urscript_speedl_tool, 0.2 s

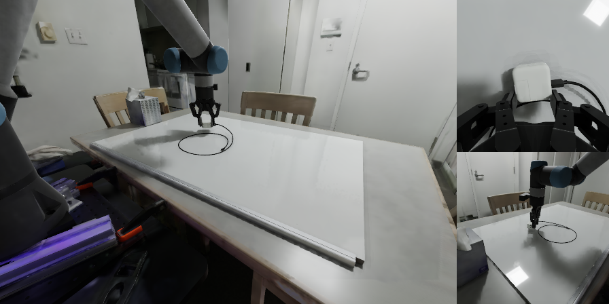R -99 246 801, 0 100 0, 100 0 -10, 42. Camera 296, 0 44 90, 100 1 0

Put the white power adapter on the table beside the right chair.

speedl(in_tool([-0.131, 0.170, -0.065, 0.00, -0.01, 0.57]), a=5)
rq_move(248)
